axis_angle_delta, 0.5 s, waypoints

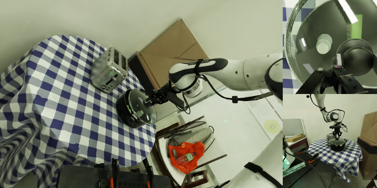R 556 -143 184, -2 0 -100, 4 100 0, 48. Camera 18 512 612, 62 -64 -46, -15 -67 73

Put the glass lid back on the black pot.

position: 2.2 0.1 0.5; rotation: 0.05 -0.85 0.52 1.8; gripper: 0.8
